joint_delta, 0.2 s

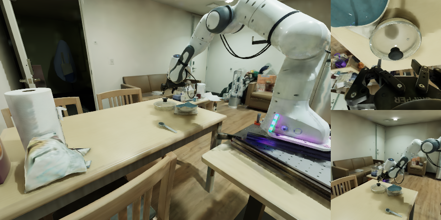R joints 2 55 -7 -87 -14 171 30, 812 -50 136, 48 -14 -86, 27 96 0, 79. Camera -137 706 406, 75 -58 -33, -61 -79 0

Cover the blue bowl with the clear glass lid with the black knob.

R523530473510497549524508
